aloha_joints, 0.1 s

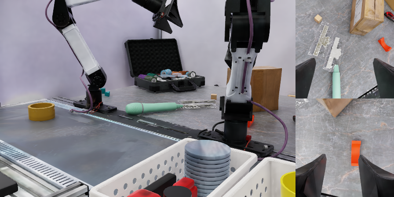R joints 29 52 51 -45 11 12, 227 -208 183, 68 17 -71, 23 -97 -2, 48. L joints -46 62 75 -40 -10 -23, 238 89 325, 73 -50 -46, -42 -86 28, 86. Camera -809 -694 339, 73 64 -23, 66 -75 0
[-0.798, 1.077, 1.303, -0.705, -0.176, -0.402, 1.00, 0.503, 0.908, 0.884, -0.787, 0.184, 0.207, 0.55]

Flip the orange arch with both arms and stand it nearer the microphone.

[-0.798, 1.077, 1.303, -0.705, -0.176, -0.402, 1.00, 0.441, 0.896, 0.795, -0.812, 0.119, 0.172, 0.55]
